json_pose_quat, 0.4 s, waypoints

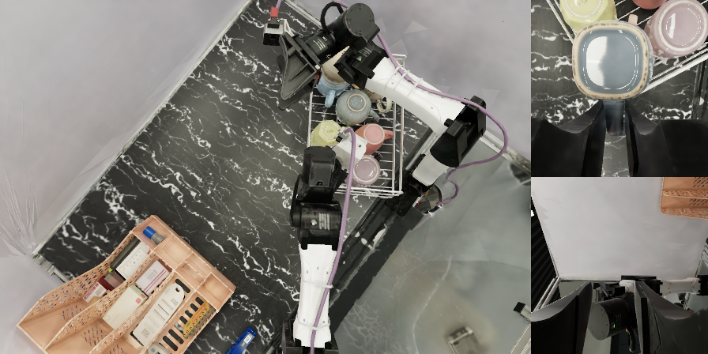R 405 -142 413, 24 97 6, -1 6 -100, 40. L 245 -117 248, 5 -67 -74, -100 -9 0, 13. Camera 278 68 1057, 9 -10 -99, -78 -62 0
{"right": {"position": [0.405, -0.142, 0.413], "rotation": [0.723, -0.680, 0.092, -0.077], "gripper": 0.040}, "left": {"position": [0.245, -0.117, 0.248], "rotation": [0.244, 0.688, -0.630, 0.264], "gripper": 0.013}}

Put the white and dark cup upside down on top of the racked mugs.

{"right": {"rotation": [0.724, -0.680, 0.092, -0.076]}, "left": {"position": [0.239, -0.118, 0.249], "rotation": [0.258, 0.682, -0.632, 0.264], "gripper": 0.000}}
